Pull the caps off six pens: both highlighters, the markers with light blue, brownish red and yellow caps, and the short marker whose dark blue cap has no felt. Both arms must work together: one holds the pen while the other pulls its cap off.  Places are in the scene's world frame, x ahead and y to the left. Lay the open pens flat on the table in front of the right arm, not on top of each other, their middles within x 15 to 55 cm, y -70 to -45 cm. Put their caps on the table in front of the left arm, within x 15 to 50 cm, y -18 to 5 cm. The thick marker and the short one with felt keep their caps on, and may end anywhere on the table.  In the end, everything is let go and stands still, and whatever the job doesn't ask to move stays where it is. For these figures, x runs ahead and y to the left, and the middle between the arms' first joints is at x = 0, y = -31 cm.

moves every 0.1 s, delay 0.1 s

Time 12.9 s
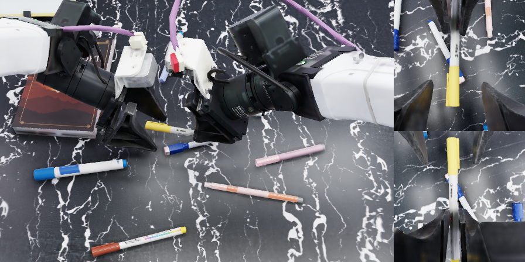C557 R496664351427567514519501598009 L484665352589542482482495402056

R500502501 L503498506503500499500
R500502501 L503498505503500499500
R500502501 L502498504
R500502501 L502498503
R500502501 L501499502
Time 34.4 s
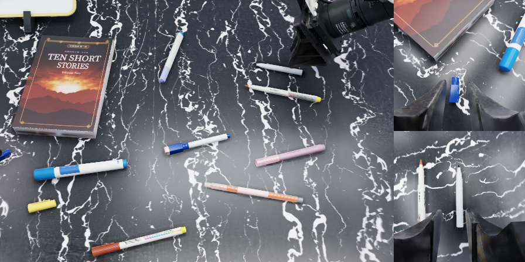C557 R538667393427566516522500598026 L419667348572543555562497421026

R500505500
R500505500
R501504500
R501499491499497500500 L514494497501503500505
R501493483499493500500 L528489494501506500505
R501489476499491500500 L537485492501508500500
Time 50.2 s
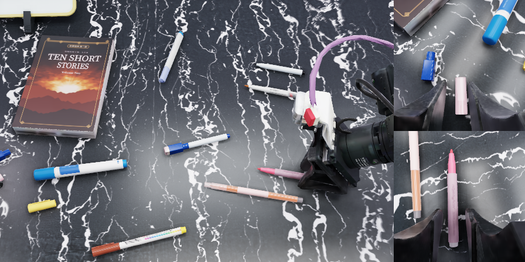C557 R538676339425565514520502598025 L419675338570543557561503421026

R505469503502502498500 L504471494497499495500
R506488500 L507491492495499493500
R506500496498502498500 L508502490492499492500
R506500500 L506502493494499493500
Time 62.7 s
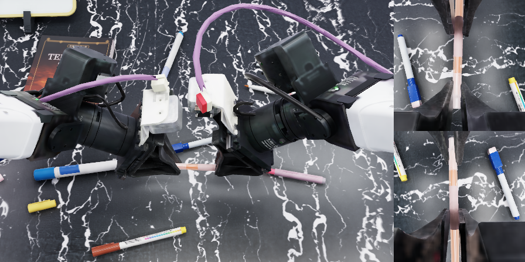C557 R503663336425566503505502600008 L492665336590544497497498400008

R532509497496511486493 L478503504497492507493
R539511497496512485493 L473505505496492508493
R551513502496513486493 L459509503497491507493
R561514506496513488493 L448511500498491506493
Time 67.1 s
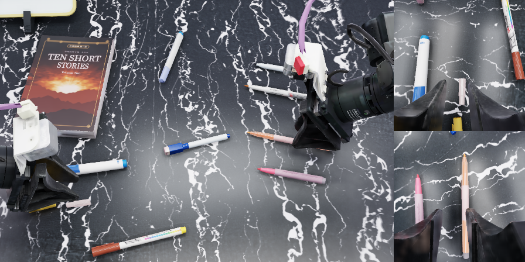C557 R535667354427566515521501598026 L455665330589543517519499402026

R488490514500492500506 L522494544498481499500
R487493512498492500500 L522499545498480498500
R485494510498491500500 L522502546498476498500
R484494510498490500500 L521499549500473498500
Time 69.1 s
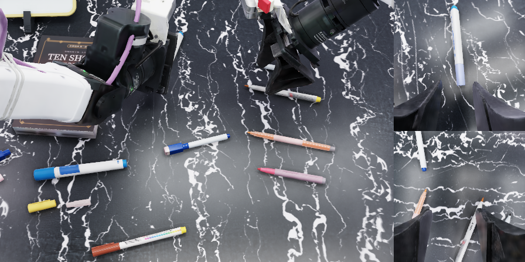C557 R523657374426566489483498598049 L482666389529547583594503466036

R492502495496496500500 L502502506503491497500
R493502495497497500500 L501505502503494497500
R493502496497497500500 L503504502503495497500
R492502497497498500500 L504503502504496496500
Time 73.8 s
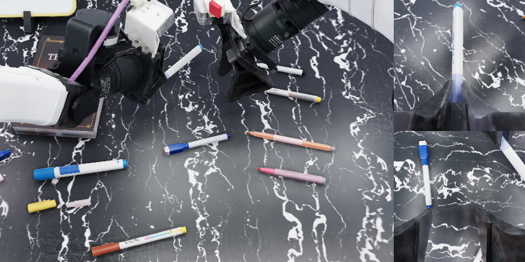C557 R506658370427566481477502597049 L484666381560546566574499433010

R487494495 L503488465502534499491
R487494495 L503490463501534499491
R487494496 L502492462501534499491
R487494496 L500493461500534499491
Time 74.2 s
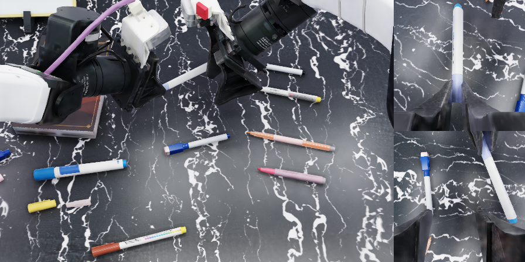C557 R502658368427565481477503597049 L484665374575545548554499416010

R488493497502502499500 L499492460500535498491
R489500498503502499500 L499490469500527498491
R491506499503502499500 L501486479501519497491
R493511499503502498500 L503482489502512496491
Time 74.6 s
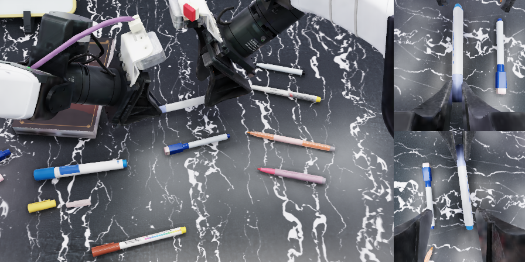C557 R498658367426565480477504597049 L483667365584547527532497405010

R495511500503502498500 L503480495502508496491
R496509501503502498500 L502480497502507496491
R496510502503502498500 L502479498502506496491
R497511501503502498500 L502481499502505496491
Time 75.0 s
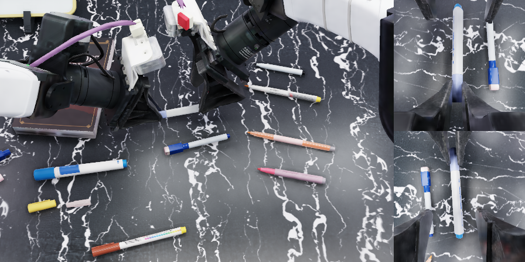C557 R496661366426564480477503597049 L484666363586547522526497404010

R497512501503502498500 L501487498501503497491
R497513500502502497500 L500496497
R498510501502502497500 L500503497
R499507502502502497500 L499504499
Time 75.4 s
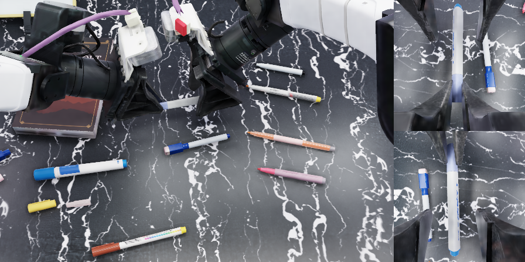C557 R495663366426564481477503597049 L484661363588543520523499403010

R501507501502502497500 L499504500
R502508501501502497500 L499504501
R502508500501502497500 L499504501
R502507500501502497500 L500503500
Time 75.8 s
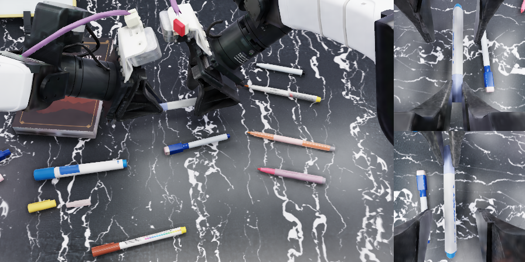C557 R494663367425564482478502597049 L484662363588543520522499403010

R502506500501501497500 L499503500
R500502501 L499503500
L500503500
R500498501 L500503500
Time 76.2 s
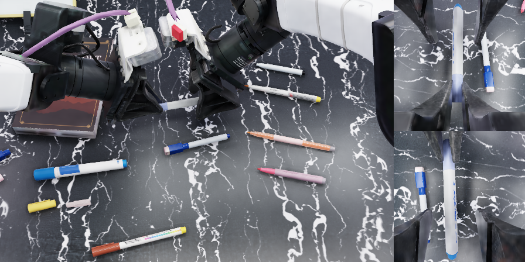C557 R495665366427566483479502598049 L484662363588543520523499403010

R500498501 L499503500
R500498501 L499503501
R500497500 L499503500
R500498500 L500503500
R500498500 L500503500
R500498500 L500503500
R500498500 L499503500
R500498498500500501481 L499503501
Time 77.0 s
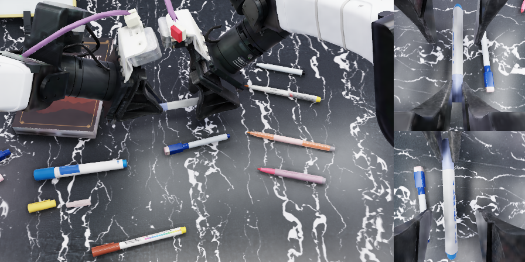C557 R495665366427567483479502598049 L484662363588543520523499403010

R500498496500500501481 L500502500
R500498496500500501460
R501498496500500501469
R500495498501500501478
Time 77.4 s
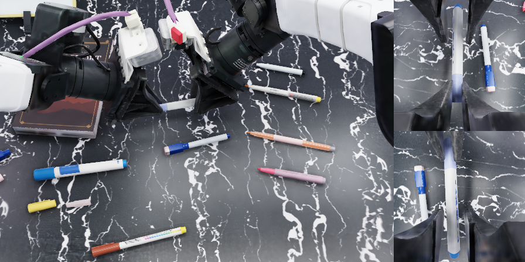C557 R495666366428567483479502598017 L484662363588543520523499403010

R500495498501500501489
R500495498501500501489
R500494498501500501489
R503495499501501499490 L497500499499499501491
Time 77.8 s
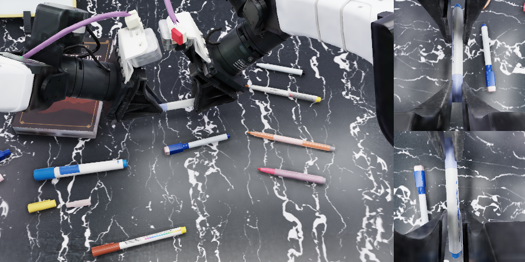C557 R495666366427567483479502598012 L484662363588543520523499403010

R506495500501502498490 L494500498
R509496501501503496490 L490500497498497502491
R512496502500505494490 L487501496497496503491
R515497503501506493490 L483501495496495505491
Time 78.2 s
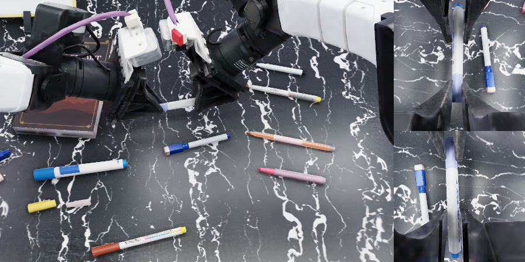C557 R495666366428568484479501598012 L484662363588543520523499403010

R518498504500506491490 L480502495496494505491
R523500505501508490490 L477504495494493507491
R526504507500509488490 L473507493493491508491
R533506508500510486490 L468509492492491508491
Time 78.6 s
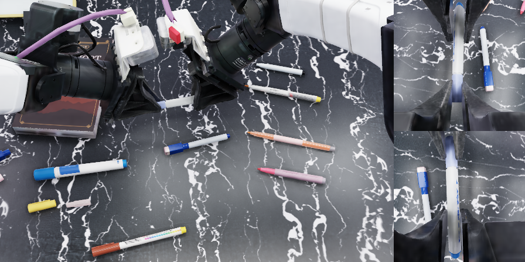C557 R495664365429569486481499598012 L483660362588543522524500403010

R537507509499509487490 L465509491492491508491
R539506499499509491490 L463502492496494504491
R540506488498508495490 L458497493500494502491
R540504481499508498490 L454496493502495501491
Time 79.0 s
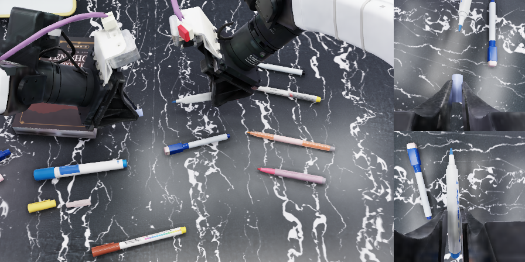C557 R504665366435575492489501599012 L472664361582550527535494406010

R534500480501508501490 L454495492502496500491
R529499480503508503490 L457493491503498498491
R525501477502508504490 L460494489503499497491
R523501476502508504490 L460495487503499497491
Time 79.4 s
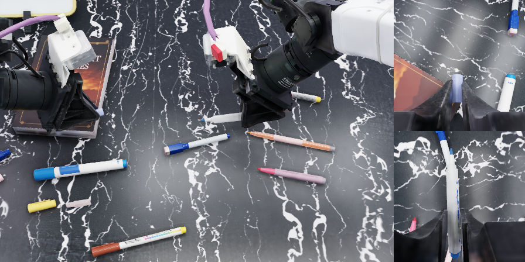C557 R515665357435576496496502600012 L456664361578551537545496411010

R522501477502508505490 L461494487503499497491
R521501477501508505490 L463494488503500497491
R520501475500508506490 L462494488503500496491
R520501474500508506490 L463495487503500496491
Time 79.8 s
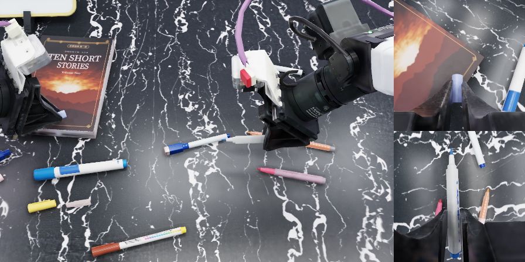C557 R523665347433574502503500600012 L441665361575550544552497415010

R519501473500508506490 L464494487503500496491
R520501472499507506490 L465494488503500495491
R520501472499507506490 L465493490503500495491
R520502472498507506490 L465492493503500495491
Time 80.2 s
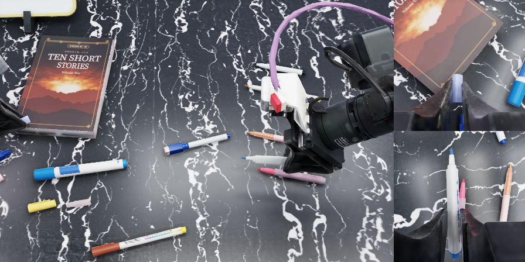C557 R530665337431572509511498599012 L427666358571549550559498419010

R519511471497507506490 L466498495504500495491
R517519470496507507490 L469505496505499495491
R512522475495505506490 L479507495504500495491
R506523486497503504490 L491509497504502495491
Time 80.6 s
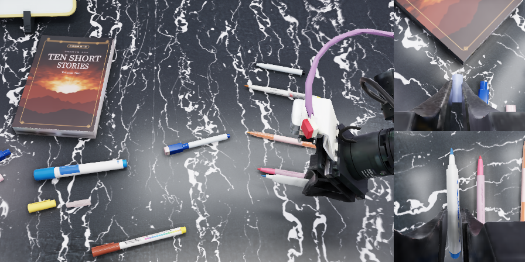C557 R537668328429569516520498598012 L414669357568548555564498423010

R500520498499500504490 L502508499504503495491
R498520503500500503490 L507509500504504495491
R498520504 L506510500504503496491
R498519504 L506510500504503496491
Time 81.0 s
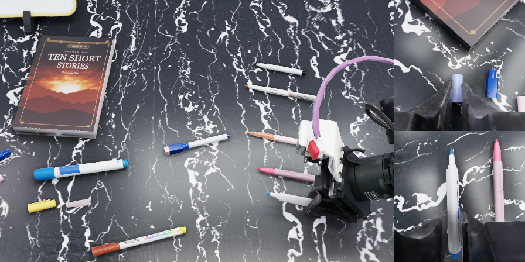C557 R538674325428568516522500598012 L411674356569547556564498423010

R498518505 L506510501504503496491
R498515504499499502515 L505507501504502496517
R498513503499499502515 L505508498502502497517
R500488500497500501514 L504484496500502498515
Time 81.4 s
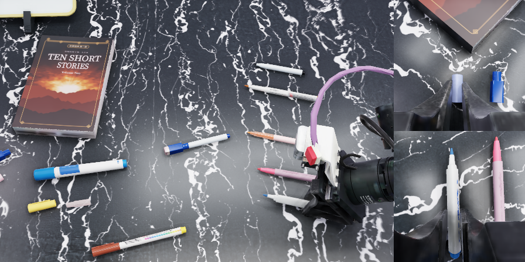C557 R538677327427566518522498598018 L412676357571543557563499422018

R501465495496500500500 L502460496
R502465494495500500500 L502461495
R501472499497500500500 L501464498
R502494494493500500500 L502480497
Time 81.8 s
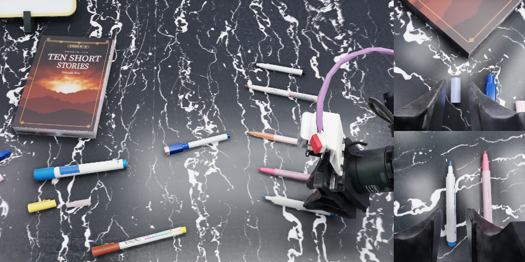C557 R537670328426565520522495598025 L413671357571542556563498422026

R502506491490500499500 L504493495497501498500
R502505496493500500500 L503494496
R501503499495500500500 L502494498
R501501501497500500500 L501494499
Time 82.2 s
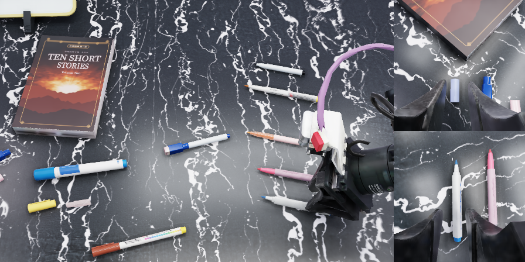C557 R538668326427566517522499598025 L413668356571542556563498422026

R500497503 L500494500
R499496503 L500495500
R499498502 L501497500
L500498500
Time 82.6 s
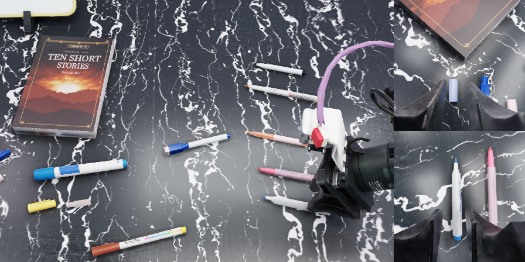C557 R538668326427567516522501598025 L413667356572543555562497422026

L500498501
L500498501
L500498501
hold
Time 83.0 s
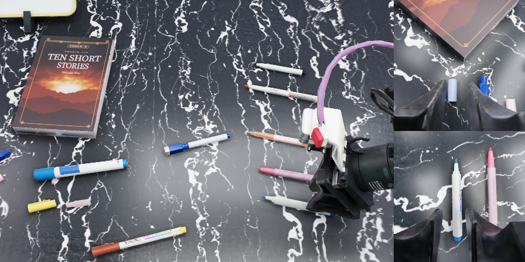C557 R538668326427566516522501598025 L413666356572543555562497422026

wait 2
R486495497500497500500 L507495493501503500500
R473489494500494500500 L514489486501506500500
R464485493500492500500 L520486480500508500500
R460486496502493500500 L525490474499510499509
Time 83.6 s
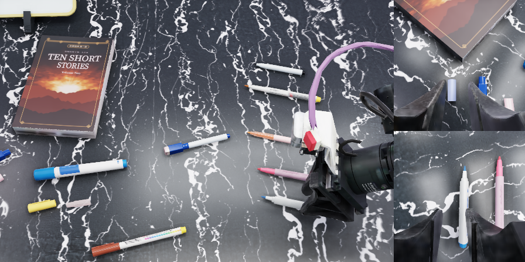C557 R533667324425566510515503599026 L414664355572543555561500420026

R460490500503495499500 L530497470498511498509
R459496500502496498500 L533502467497511497506
R457498501502497498506 L535506464496511497505
R456498504503498498506 L535506462496511496500
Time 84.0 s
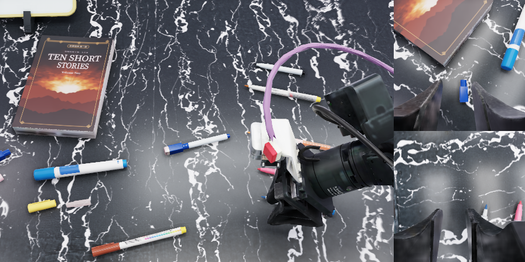C557 R520665319425566499502504600026 L419661349575543549553503416035

R455496505504498499500 L534505464496511496500
R454495506505498500500 L533506464496511496505
R452494506505497501500 L534506463496511496505
R453495505505497501500 L534505463496511496500
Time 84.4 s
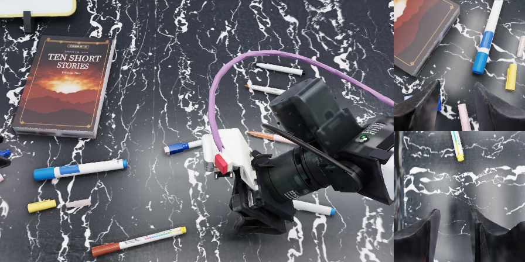C557 R507666316426567491492505600031 L427662341580544542545503411041

R451494504505496501500 L534505463496511496505
R450494503505496501500 L533505463496511496500
R451494502504496502500 L532505463495510496500
R465495504504499502500 L524505471495507496500
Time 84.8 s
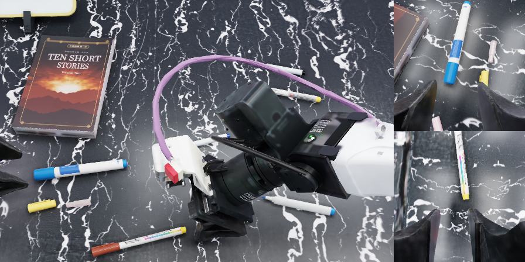C557 R493666313428567484482505598031 L436662333584544533535505406047

R470496504504499502505 L521504474494507496500
R472495504504498501505 L519505476494507496500
R470495503504496501500 L520506475493508496500
R474496503504497501500 L518506476494507496500
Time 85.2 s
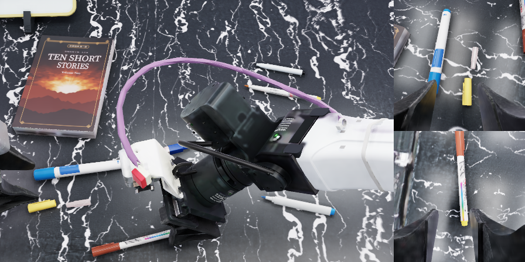C557 R485666312428566479476504597035 L440662328586544528528505404048

R485502503504499501500 L513505481494505496500
R492507502504500500500 L509505485494503496500
R494508503504501501500 L508505487494502496500
R495510503504501501500 L508505488494501496500
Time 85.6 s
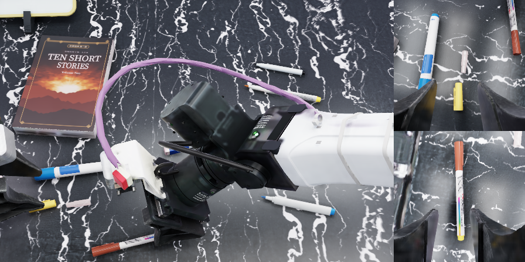C557 R481666312429567477474504596036 L442662326587544524525505403048

R496511504504501501500 L508505488494501497500
R498513503503501500500 L507505488494501496500
R500516501503501500500 L506504491495501497500
R501514501503501499500 L504501494496500497500
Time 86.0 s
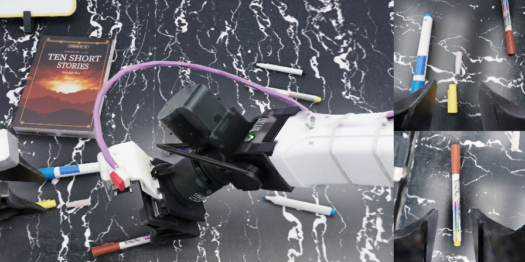C557 R479667313428566478473503596036 L443663324587544522523503403048

R501510501503501500500 L503501497497500498500
R500506501503501500500 L502500497
R500505501503501500500
R501506501503501500500
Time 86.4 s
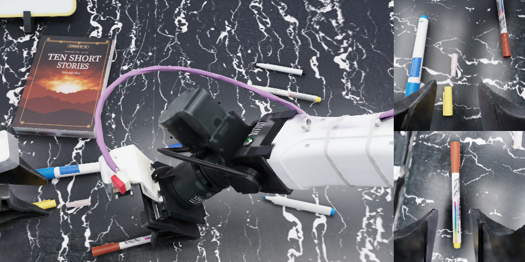C557 R479669313428566478473503596036 L444663323588542521523500403048

R501506501503501499500
R501505501503501499500
R500503501
R500502501
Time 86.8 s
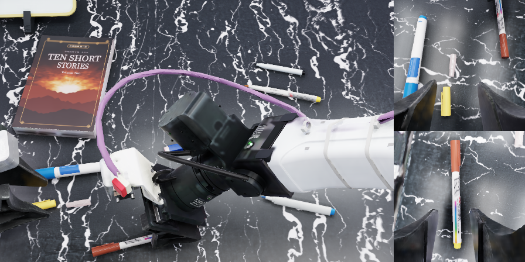C557 R480670312428566479474502596036 L445663323588542521523499403048

R500502501
hold
hold
hold
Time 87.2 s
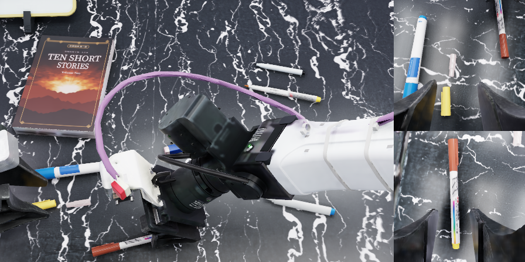C557 R480671313428567481474500597036 L445663323588542521523499403048

hold
R500506500
R500512500499499500500
R500517500
R501520500
R503518499499499500500
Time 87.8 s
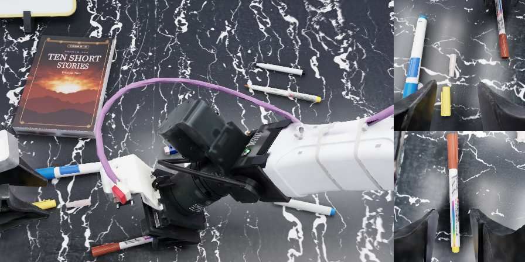C557 R480675313429568480474501597036 L445663323588542521523499403048

R504516500499500499500
R507517499499500497500
R512523497497501494500
R513521496497501494464
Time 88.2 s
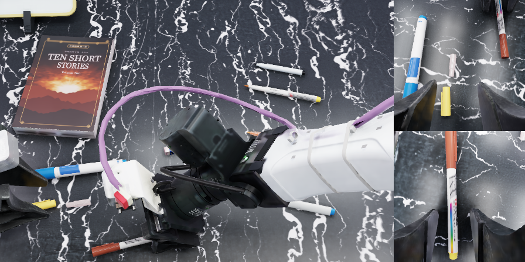C557 R479677313428566481473499596036 L445663323588542521523499403048

R514519496496501493464
R513517496496502493476
R512514496496501493492
R510499497497501494492 L509501503
